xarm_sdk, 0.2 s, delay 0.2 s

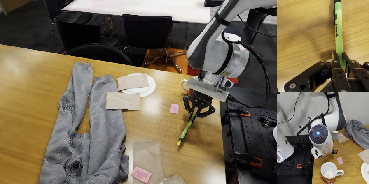R 361 -25 30, 16 45 -88, 94 -34 0, 11. Camera 475 416 605, 17 -68 -72, -97 -24 0
arm.set_servo_cartesian([361.1, -24.5, 30.5, -179.9, -28.4, 70.1])
arm.set_gripper_position(109)

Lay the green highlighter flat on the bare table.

arm.set_servo_cartesian([361.8, -29.2, 18.4, -180.1, -28.5, 70.4])
arm.set_gripper_position(0)
